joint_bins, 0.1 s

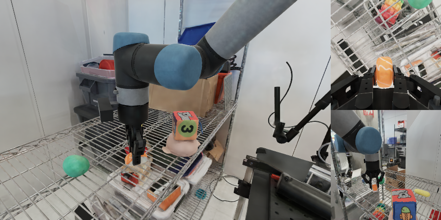R joints -187 -55 102 -136 -90 -65, 622 59 76, 0 0 -100, 85 -53 0, 26. Camera 350 332 358, 51 -78 -36, -83 -56 4

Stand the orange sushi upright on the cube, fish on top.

124 123 127 134 128 124 1
